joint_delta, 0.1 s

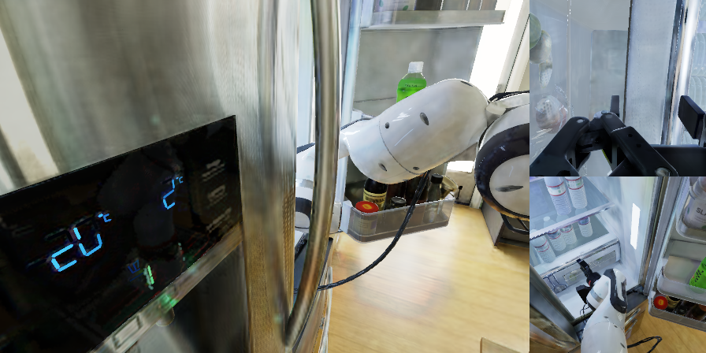R joints 4 32 -11 -99 146 137 -61, 838 -28 165, 96 27 -11, 10 5 99, 58. Camera 321 450 581, 52 -74 -42, -82 -57 -3

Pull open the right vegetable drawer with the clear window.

R496501506503490511518460
